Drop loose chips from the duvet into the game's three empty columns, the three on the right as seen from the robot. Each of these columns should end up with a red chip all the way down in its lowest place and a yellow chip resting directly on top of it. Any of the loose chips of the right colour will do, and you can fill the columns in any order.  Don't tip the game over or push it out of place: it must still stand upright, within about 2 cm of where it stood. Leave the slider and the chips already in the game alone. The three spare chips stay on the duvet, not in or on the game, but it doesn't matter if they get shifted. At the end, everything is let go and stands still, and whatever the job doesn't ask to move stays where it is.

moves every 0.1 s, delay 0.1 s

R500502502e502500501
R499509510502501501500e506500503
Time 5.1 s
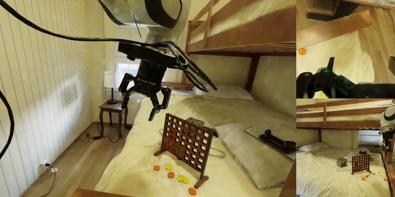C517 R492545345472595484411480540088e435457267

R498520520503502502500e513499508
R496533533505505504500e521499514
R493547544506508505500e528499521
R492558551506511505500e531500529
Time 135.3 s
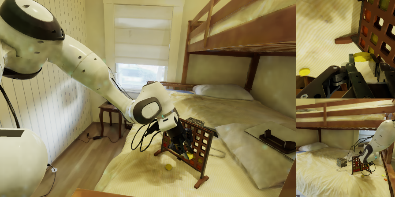C517 R550602378552585488572463558030e420496347

R485473502521520510490
R484474503521520510490
R485474503521520509490
R485475504521520509490
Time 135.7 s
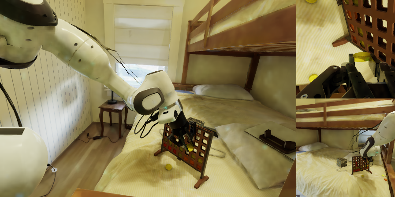C517 R549593379548588496583456535030e420489342

R485475504521519509490
R486476505522519509490
R487476505522519510490
R488476506522519510490
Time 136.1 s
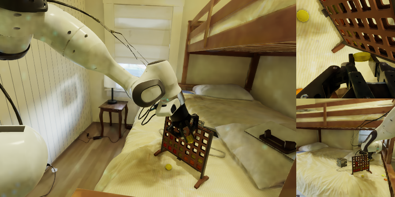C517 R548584381546588505588453510030e418484337

R488477506522519510490
R489478507522519510490
R490479508522519509490
R491480509522519509490
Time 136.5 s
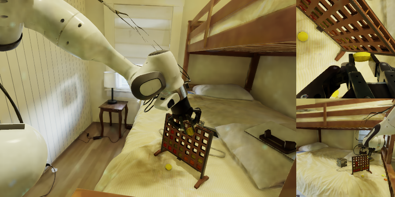C517 R548576382545588515589457484030e418479332

R493480510522519509490
R495482511521519508490
R497483512521519508490
R501486515521519507490
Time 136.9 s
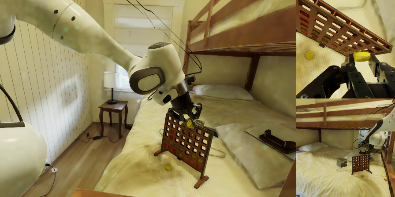C517 R548569385545586524585466459030e417477329

R505488519522519506490
R510492523521518506490
R513497526519516505490
R515500525517513505490
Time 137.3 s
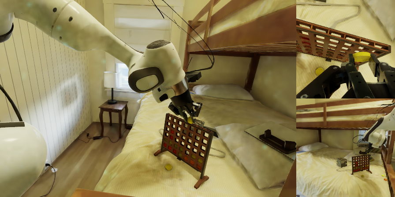C517 R549566389548582531576479439030e417476328

R515503522514511504490
R514503518512509504490
R512502516510507503490
R511502515509506503490
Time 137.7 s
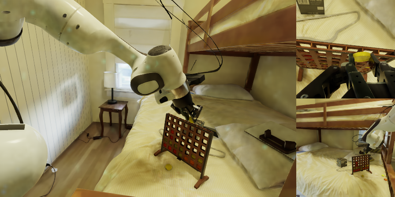C517 R552568393550580534569488429030e420478331

R510502514509505503490
R510502514508505503490
R509501512508505502490
R508499511506503502490
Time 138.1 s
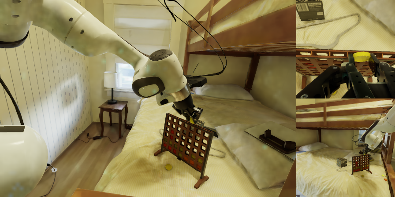C517 R554569395550578536566493425030e423478332

R506498509505502502490
R505497507504501502490
R504496506503501501490
R504497506503501501490
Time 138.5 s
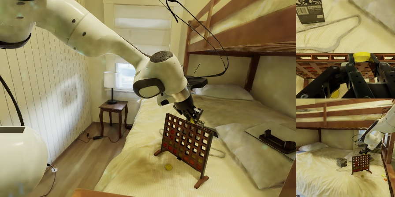C517 R554570396551578537564495424030e424479333

R504497506503501501490
R503497506503501502490
R502497504
R500498502
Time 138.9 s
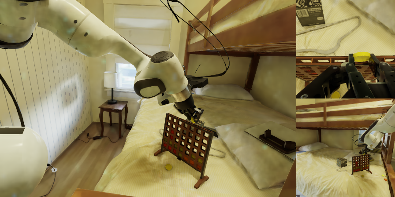C517 R555569397551577538564496423030e425479333

hold
R498500500
R498501499
R499502499
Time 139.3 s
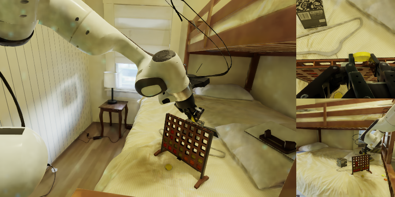C517 R556568398550577540563499423030e426478332

R499502498
R499502498
R500501497
R500501497
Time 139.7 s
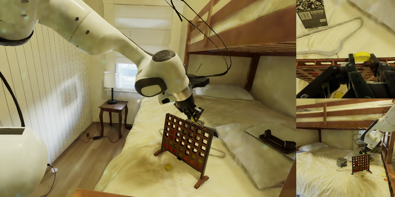C517 R555569398550577540564499423030e427477332

R500501497
R500501498
hold
hold
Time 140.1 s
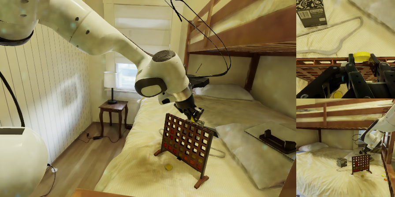C517 R555569398550577539564498423030e427477332

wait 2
R500503499499501499490
R500506499498501498490
R500508500
R499510500
R500510501
R501510500
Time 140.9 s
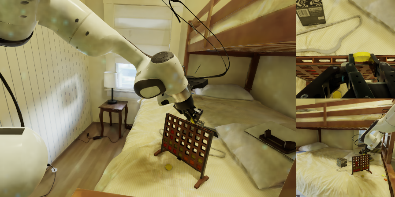C517 R555570398550578538564496423030e426478332

R503508500
R504506500
R504504501
R504504501
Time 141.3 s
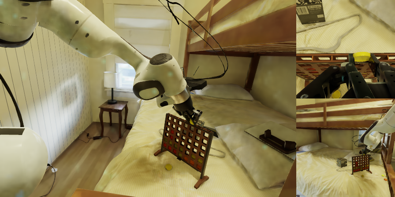C517 R554572397551578537564495423030e426478333

R503504501
R503504501
R503504501
R503501502
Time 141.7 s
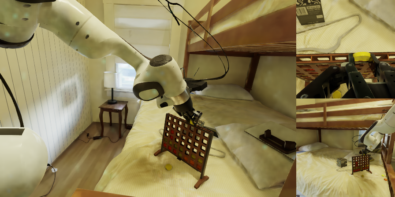C517 R555573397551578537562496422030e426479333

R502499502
R501497503
R500496503
R499497502
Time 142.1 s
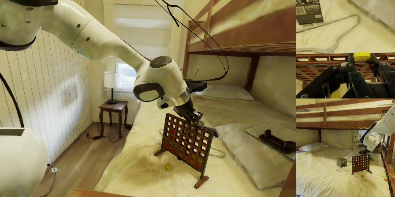C517 R555573397552577537563495422030e426480335

R499498501
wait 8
R498500500
R498500500
R498500501
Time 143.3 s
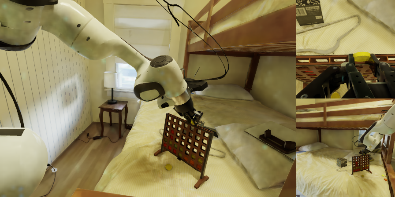C517 R556573397552577537563495422030e426480335

R498500501
R498500500501500500514
R498500500500500500514
R498500500500500500514
R499500500500500500508
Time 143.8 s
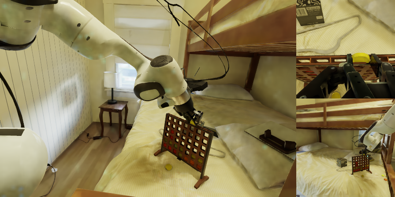C517 R555573398551577537563496422040e426480334

hold
hold
hold
hold
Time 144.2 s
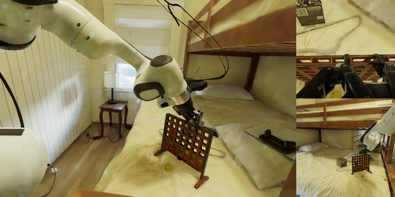C517 R555572398551577538563496423043e426480334

hold
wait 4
R499497498
R498493498
R495481496500500500512
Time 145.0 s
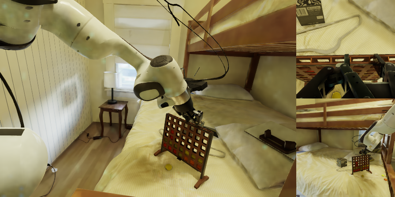C517 R555572398551577538563496422043e426479334

R492470495500500500512
R489458495500501501540
R487451495501501502533
R489465497501501503532
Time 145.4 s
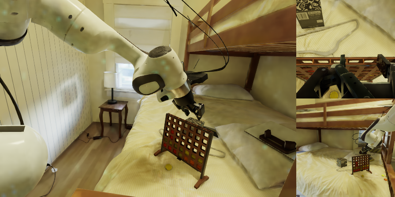C517 R554563396553576538564494423060e422477331

R492481498501501503523
R495495499500502503513
R497500499
R498500500
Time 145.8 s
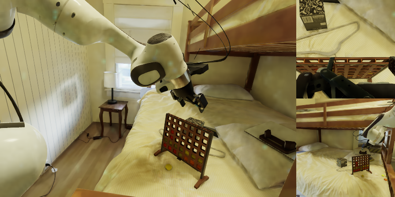C517 R552556395551577539564496423088e419474326

R498498502
R499497502
R500497502
R501498501
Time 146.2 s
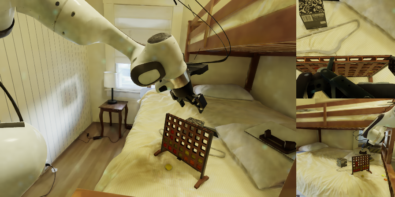C517 R552556395551577538563496423088e419474326

R501499501
R502499500
hold
hold
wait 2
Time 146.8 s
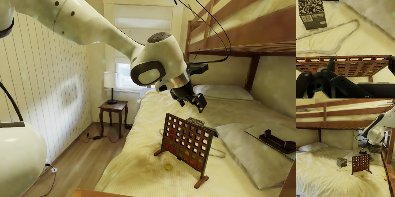C517 R552556395551577538563496422088e419474326

hold
hold
hold
hold
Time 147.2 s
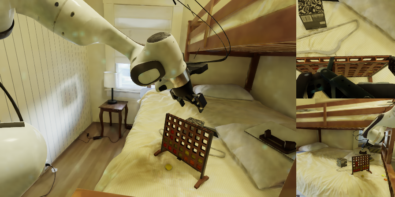C517 R552556395551577537563496422088e418475327

hold
hold
hold
hold
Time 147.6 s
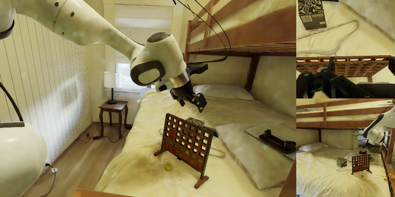C517 R552556395551577537563496422088e418475327

hold
hold
hold
hold
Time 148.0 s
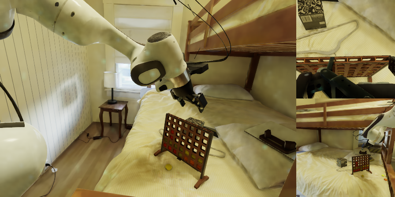C517 R552556395551577537563496422088e418475327

hold
hold
hold
hold
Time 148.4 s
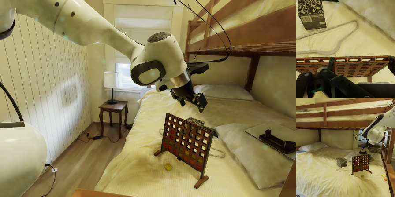C517 R552556395551577537563496422088e418475327

done
